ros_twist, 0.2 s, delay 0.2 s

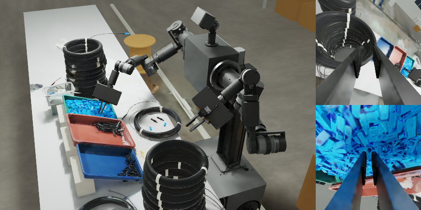R 586 -215 77, 50 31 -81, -83 43 -35, 8. L 335 491 419, 77 -3 -64, 32 -84 43, 18. Camera 830 1476 1274, -28 -78 -56, -94 34 0

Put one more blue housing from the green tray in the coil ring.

right_twist: {linear: {x: 0.002, y: 0.007, z: 0.001}, angular: {x: -0.36, y: 0.18, z: -0.14}}
right_gripper: {position: 0.003}
left_twist: {linear: {x: 0.000, y: 0.000, z: 0.000}, angular: {x: 0.00, y: 0.00, z: 0.00}}
left_gripper: {position: 0.017}
